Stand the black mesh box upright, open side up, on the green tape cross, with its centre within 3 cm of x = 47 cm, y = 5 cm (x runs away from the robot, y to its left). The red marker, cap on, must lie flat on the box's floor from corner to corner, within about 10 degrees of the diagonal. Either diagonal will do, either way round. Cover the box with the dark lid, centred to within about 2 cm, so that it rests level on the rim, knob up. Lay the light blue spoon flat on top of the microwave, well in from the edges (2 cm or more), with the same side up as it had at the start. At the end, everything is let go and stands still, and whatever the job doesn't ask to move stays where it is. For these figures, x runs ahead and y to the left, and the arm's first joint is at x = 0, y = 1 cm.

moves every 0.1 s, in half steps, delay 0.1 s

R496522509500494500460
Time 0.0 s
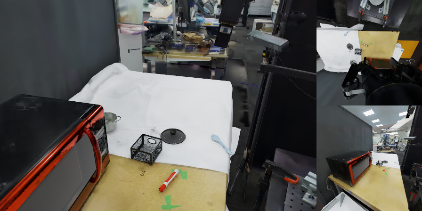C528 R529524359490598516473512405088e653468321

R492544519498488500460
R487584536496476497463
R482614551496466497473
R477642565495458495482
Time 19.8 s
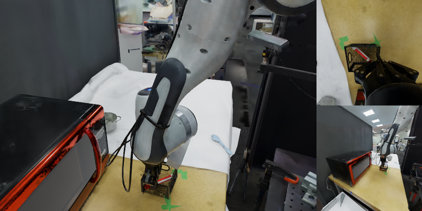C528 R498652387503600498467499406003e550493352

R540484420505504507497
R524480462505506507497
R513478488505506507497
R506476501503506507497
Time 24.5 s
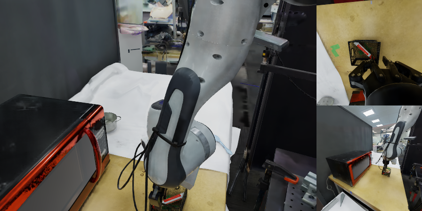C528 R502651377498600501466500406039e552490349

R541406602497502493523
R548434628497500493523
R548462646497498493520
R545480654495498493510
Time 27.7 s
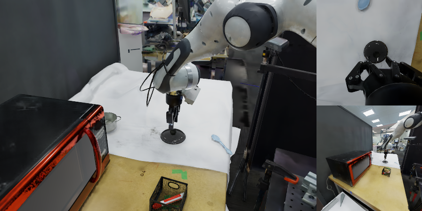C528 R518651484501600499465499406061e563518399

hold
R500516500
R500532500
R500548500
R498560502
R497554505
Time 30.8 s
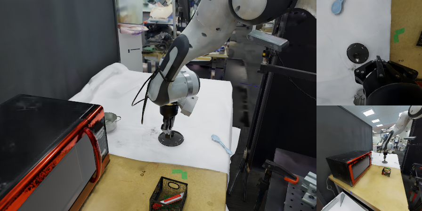C528 R510647453500600500467500405000e559502386

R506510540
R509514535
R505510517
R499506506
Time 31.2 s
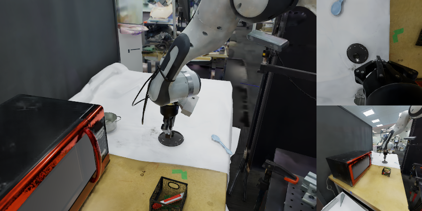C528 R511647455500600501466501406000e559501385

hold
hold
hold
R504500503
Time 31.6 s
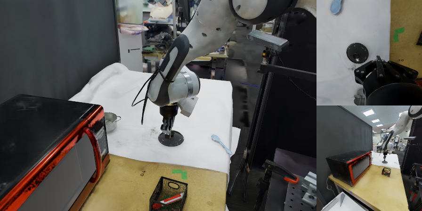C528 R510648456500600501466501406000e559502386

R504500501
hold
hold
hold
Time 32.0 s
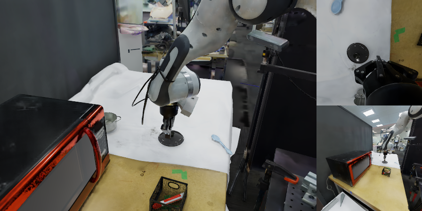C528 R510648456500600501467501406000e559502386

hold
R500498498498500500540
R500498498498500500540
R504502519498500500540
R508504540498500500540
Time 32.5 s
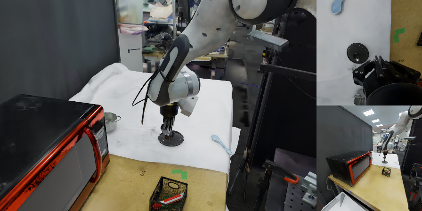C528 R511647456500600500467500406016e559503386

R514510574498500500540
R519514598498500498532
R519520610498500498523
R516524613498500498514
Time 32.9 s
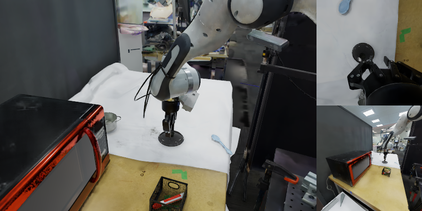C528 R513648465501600499467499406053e561506391

R507534589
R499546567
R491558537
R484566517
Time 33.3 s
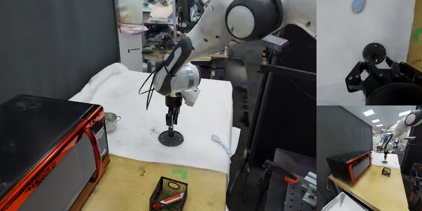C528 R517651478501600498466499406062e563515397

R484562507
R485552503
R487532505
R488516508
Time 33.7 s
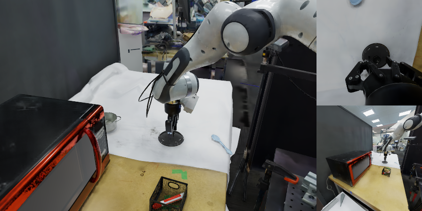C528 R517660479503600497467498405062e562522399

R488504510
R488500508
R491500504
R496502501
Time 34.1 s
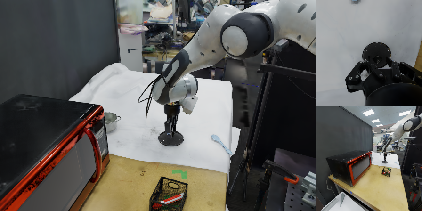C528 R516661480502600498468499405062e562524400

R498504500502502502460
R500504500502502500460
R500502500502502500460
R500500500500500500460
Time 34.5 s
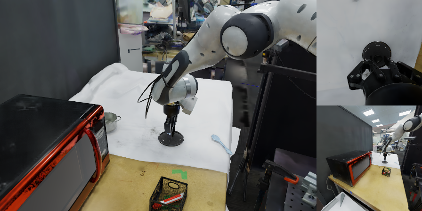C528 R515661480501600498467499405045e562524400

R500500498500500500460
R500498498500500500468
R500498498500500500468
R501480496500500500468
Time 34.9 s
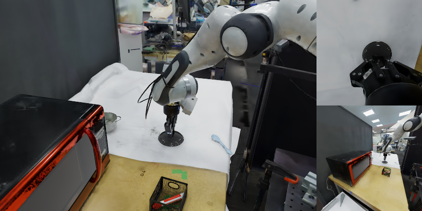C528 R515661480501600499467499406031e562524400

R501462494
R500440461
R498420428
R499414384
R502412349
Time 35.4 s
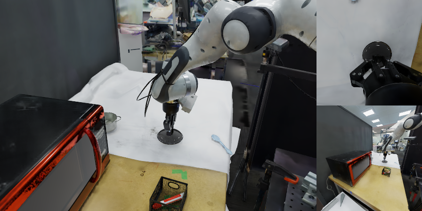C528 R513656477500600500467500406031e562519397

R507418324
R513424313
R520430310
R524434311
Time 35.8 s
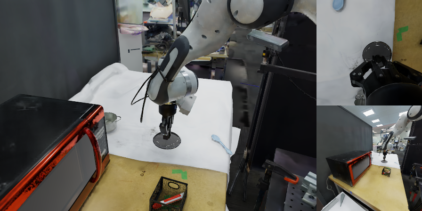C528 R509648456500600499468500405031e560503387

R525440313
R525444315
R524452321
R522458327
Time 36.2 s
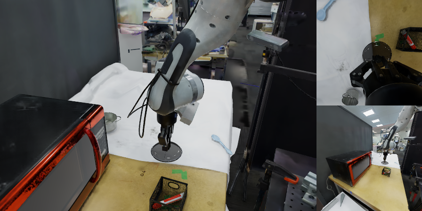C528 R508642430501600499468499405031e560491375

R521466333
R518472336
R518478349
R518484359498504500490
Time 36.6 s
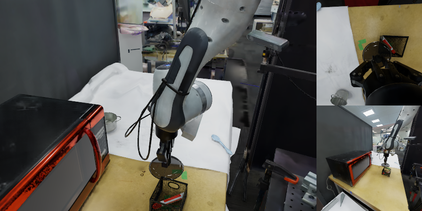C528 R507640405501600499469499405031e561484364

R520486392
R518486422
R518486459
R518484483
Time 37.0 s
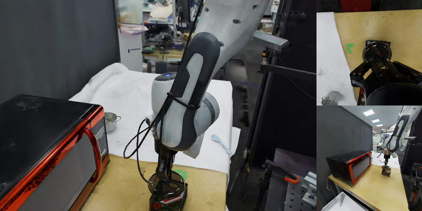C528 R507641388502600499469499405031e561481357

R517484495
R517484497
R517486497
R517486497
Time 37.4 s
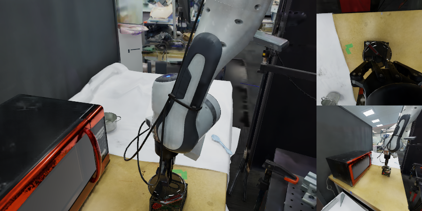C528 R507640387502600499468499405031e561481356

R515486499
R510488500
R506492501
hold
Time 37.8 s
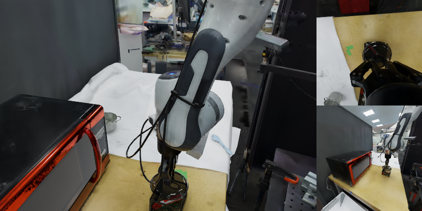C528 R509639386501600498466499406031e562479355

hold
R498504500
R498504500
R498504500
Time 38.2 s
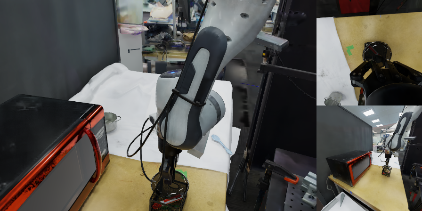C528 R509638386501600498466499406031e563479355

R498504502
R498504502
R498504502
R498504502
R498504500
R500518500
R500530500
R500538502
R496542501
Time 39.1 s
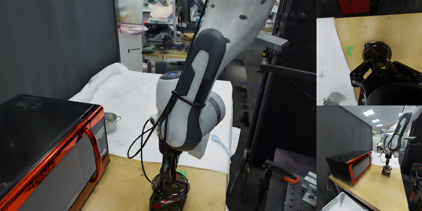C528 R510640386502600498467499406031e562480355

R491540502
R489534502
R489524504
R489514504
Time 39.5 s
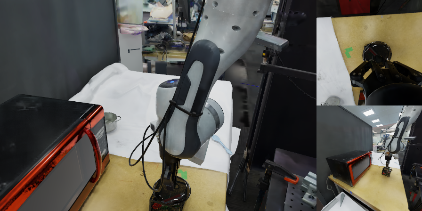C528 R511644386503600498467499406031e559483356

R489508504
R489504502
R489504502
R491504502
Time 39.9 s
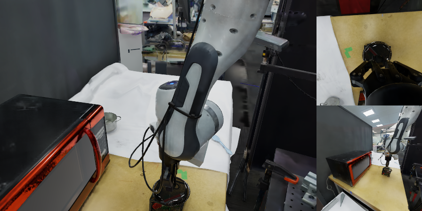C528 R510645386503600498467499406031e558484357

R496504501500500502526
R498502502500500500526
R500502500500500500526
R500500500500500500519
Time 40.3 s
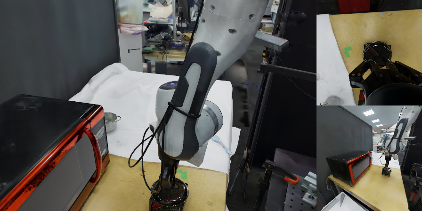C528 R510646387501600498467499406043e558484358

R500500498500500500510
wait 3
R504480503
R505460505500504498500
R531452537500508498500
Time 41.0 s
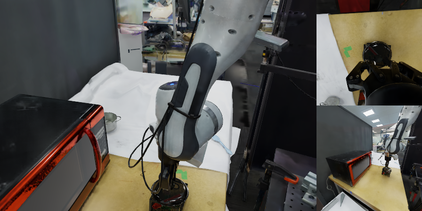C528 R509646387501600498467499406057e559484358

R558446567500512498500
R591458596501530496486
R614474613501544494486
R625490621501550494489
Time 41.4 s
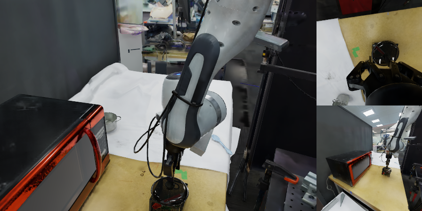C528 R515642398501600500458501409050e562482361

R623504620501552494500
R617512617501550496500
R613520620503548496500
R610528624503550496500
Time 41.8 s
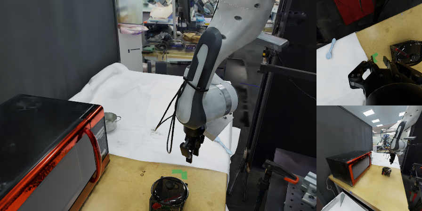C528 R533642418503600501437502423043e566481370

R605534629503552495500
R598538630503546496500
R595540629503540496500
R591542624501536496500
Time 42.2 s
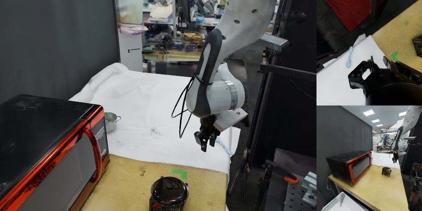C528 R551646438505600502420505440043e569486381

R591542624501532496500
R585540617499530496500
R580538612499530496500
R560532589496524497500
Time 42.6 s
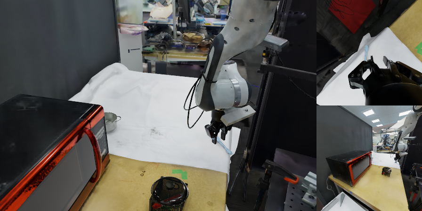C528 R566652456507600503412507454043e573493392

R542526567496520497500
R519518538496514499500
R502510519496510499500
R495502505496506499500
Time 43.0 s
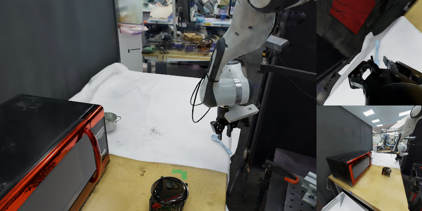C528 R574655466507600503408508461043e575498398

R492498498496506499500
R495496497
R495496497
R496496497
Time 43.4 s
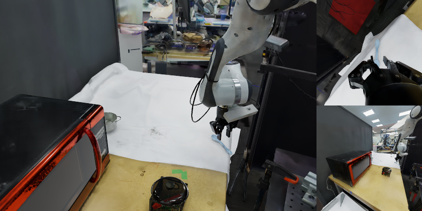C528 R573656467507600502407507463043e575499399

hold
hold
hold
hold
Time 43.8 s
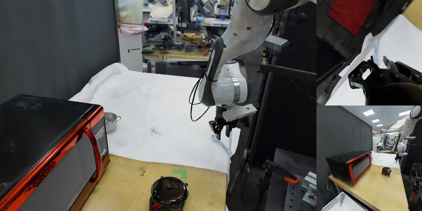C528 R572656467508600501407507464043e574499398

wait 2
R504516503500496500500
R503532505500494500500
R505548507500494500500
R502562509502492500500
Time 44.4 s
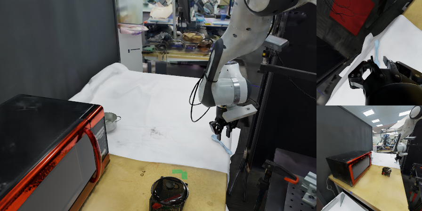C528 R573657466508600500407508464043e574500399

R500560512502492500500
R499552514504494503500
R497534516504494503500
R497520516504496503500
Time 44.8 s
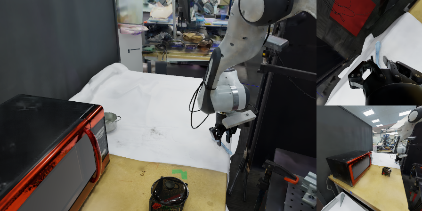C528 R574664466510600499408509463043e572506401

R495510513504496503500
R496506511503496505500
R496504509503496505500
R496506509503496505500
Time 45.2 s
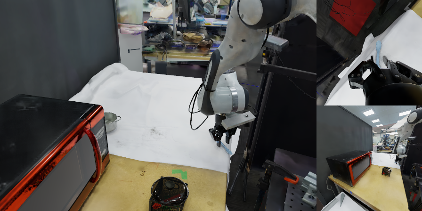C528 R574665467510600499408509463043e572507402

R498504508504496503460
R499504506504496503460
R500504502502498500460
R498502500500498500469
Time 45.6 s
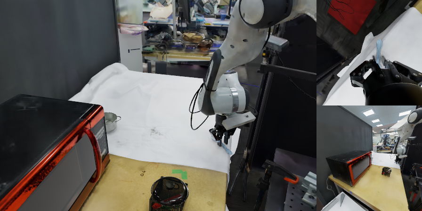C528 R573666468508600501408508461026e574507403

R498502498500500500479
R498500500500500500488
R500500500500500500489
R500500500500500500489
R496480497
R493460496
R465428483500502500490
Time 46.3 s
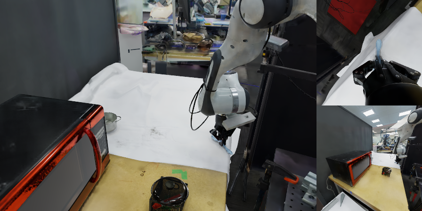C528 R573666468508600501408508461011e574507402

R439400467500504500490
R415380444498506500490
R403372425494506499490
R399370414492512500490
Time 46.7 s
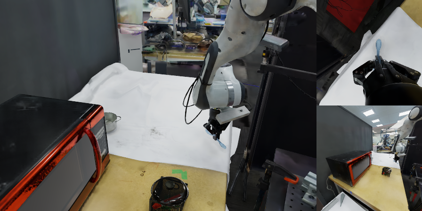C528 R563656467506600504408507461011e571501397

R401372413491520502490
R402374411491526504490
R402374411491530506490
R398376410491530506490
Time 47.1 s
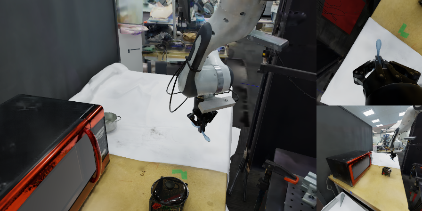C528 R543640458503600502405503468011e567489383

R396378410493528507490
R396380410493526505490
R396382410493524505490
R396384410493524503490
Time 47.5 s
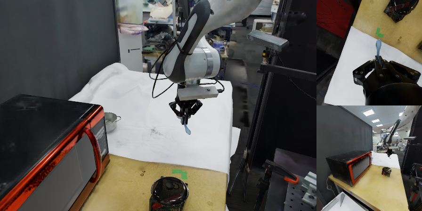C528 R523623448497600500402497479011e569481372

R393386413493524503490
R390392417493524503490
R385396420493524503490
R383404422495526503490
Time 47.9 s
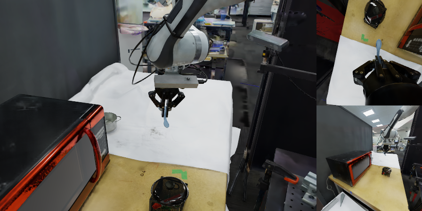C528 R503608436491600499401491489011e571475363

R381410423495526503490
R378418425495528503490
R374424424495530503490
R374434426498526502490
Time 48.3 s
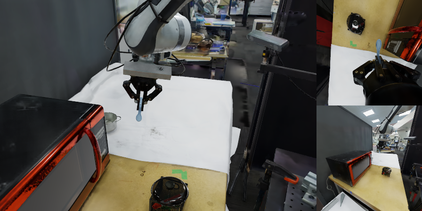C528 R481595425485599500401485501011e570474357

R372444427498522498490
R369460431499518496490
R364470434499516496490
R360482435501516496490
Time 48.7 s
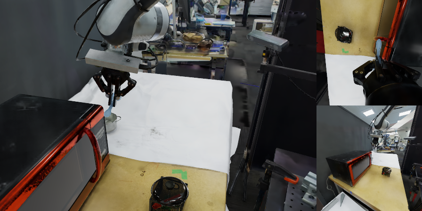C528 R460585413481598500402481510011e566476353

R358490437501518496490
R356500436501518496490
R352506436501518496490
R357514441503518496490
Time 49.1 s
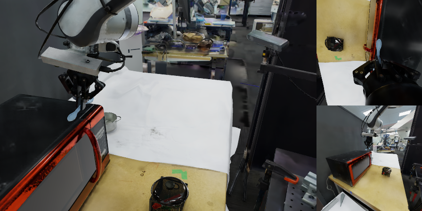C528 R439582402478598500404478516011e556485351

R362520444503518496490
R388522457505516495490
R412520470505512495490
R446512485505510495490
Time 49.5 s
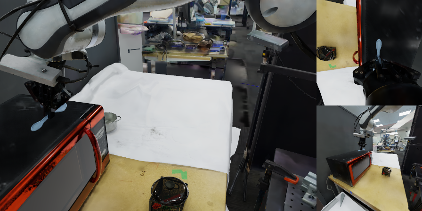C528 R420584393477597502405477523011e547498350

R472504496503506495490
R491498502503506495490
R501494506502506492490
R505494503502506492490
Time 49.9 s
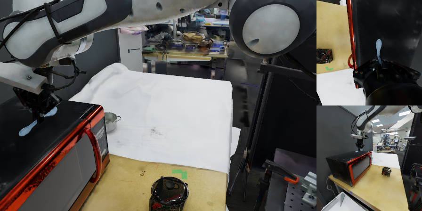C528 R414586391476597503406476524011e543505351

R506494499502504492490
R504496499503504495490
hold
hold
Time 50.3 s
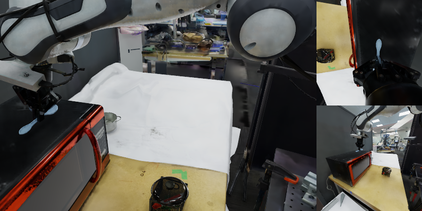C528 R415585392479598504406478525011e542507351

hold
hold
hold
hold
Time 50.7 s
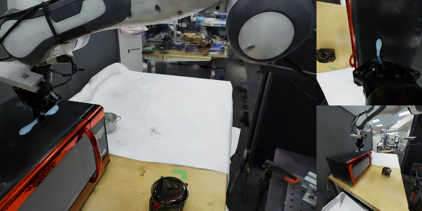C528 R415585392479598505406479526011e542507351

hold
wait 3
R502514498
R500526498
R500538498
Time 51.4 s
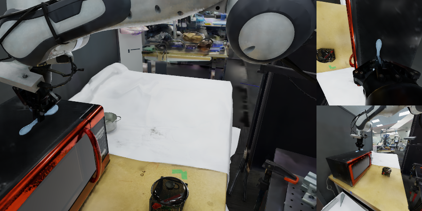C528 R415585392480598505406479526011e542507351

R498544498
R496542497
R495534497
R493522496
